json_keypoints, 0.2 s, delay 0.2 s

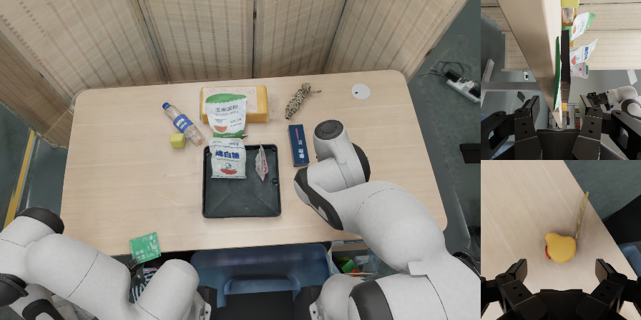R 360 -255 158, -15 -30 -94, -89 45 0, 85. L 142 416 6, 67 -74 -2, 2 -1 100, 49. Camera 34 48 1194, 38 1 -93, 0 -100 -1
{"right": {"points": [378.4, -218.6, 270.9, 407.1, -278.6, 158.1, 313.3, -231.6, 158.0]}, "left": {"points": [60.8, 504.8, 8.5, 142.4, 415.6, 40.1, 140.8, 416.5, -29.0]}}

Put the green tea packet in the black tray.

{"right": {"points": [378.3, -218.7, 271.0, 407.2, -278.6, 158.2, 313.3, -231.6, 158.0]}, "left": {"points": [64.5, 500.8, 15.4, 144.8, 411.0, 19.2, 144.0, 411.8, -1.2]}}
